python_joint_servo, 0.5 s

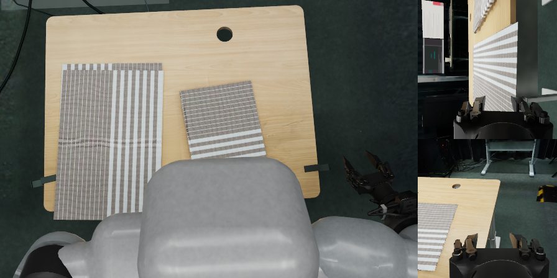R joints -11 -16 -103 115 64 37 10, 231 -405 206, 75 20 -63, 20 -98 -7, 61. L joints 108 -55 9 -76 46 23 -63, 88 263 56, 93 -7 -35, -35 1 -94, 49. Camera 38 -21 1502, 20 -1 -98, -5 -100 0
right.servo_j([-0.189, -0.272, -1.798, 2.012, 1.120, 0.649, 0.173])
right.gripper.move(0.061)
left.servo_j([1.878, -0.959, 0.150, -1.323, 0.808, 0.404, -1.094])
left.gripper.move(0.049)

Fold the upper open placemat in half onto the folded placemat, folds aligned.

right.gripper.move(0.060)
left.servo_j([1.857, -1.025, 0.123, -1.196, 0.852, 0.348, -1.167])
